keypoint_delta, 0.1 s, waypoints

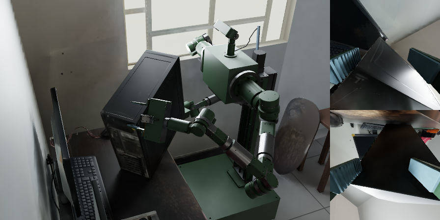R 0 1114 1575, -55 -24 -80, 82 5 -57, 86. L -124 778 1105, -85 13 51, 17 -85 50, 86. Camera 1201, 0 56 83, 100 0 0

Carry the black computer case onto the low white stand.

R496483494508490497501492503 L490506479500491500502504504
